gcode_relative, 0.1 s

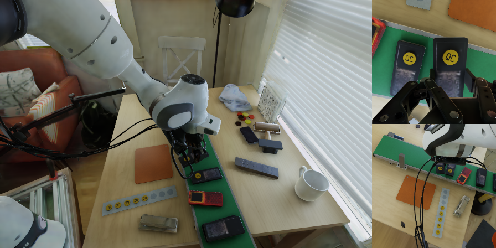R 555 11 91, 1 -1 -100, 8 100 -1, 50. Camera 303 -359 679, 38 63 -68, 85 -53 -2

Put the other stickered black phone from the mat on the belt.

G91 G1 X2.8 Y-2.2 Z0.2 A0.1 B0.0 C-1.8 S30.5
